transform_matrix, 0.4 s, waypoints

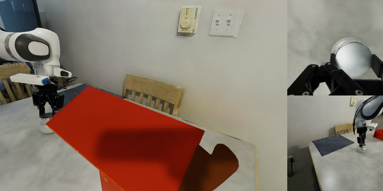R 537 196 68, -24 -9 -97, -34 94 -1, 63. Camera 321 -436 416, 76 51 -41, 57 -82 3
matrix: -0.910 -0.336 -0.244 0.537 -0.323 0.942 -0.094 0.196 0.261 -0.007 -0.965 0.068; gripper: 0.063

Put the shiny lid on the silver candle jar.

matrix: -0.907 -0.339 -0.250 0.538 -0.326 0.941 -0.093 0.196 0.267 -0.003 -0.964 0.062; gripper: 0.052
